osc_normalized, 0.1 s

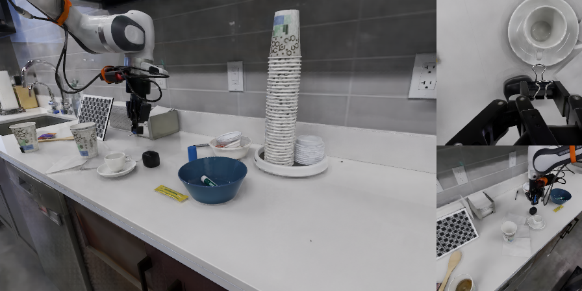R 594 114 129, -21 1 -98, 21 98 -3, 32. Camera 140 -564 334, 75 57 -34, 59 -80 -5

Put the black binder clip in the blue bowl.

[-0.013, -0.083, -0.001, -0.005, 0.006, -0.010, 1.00]
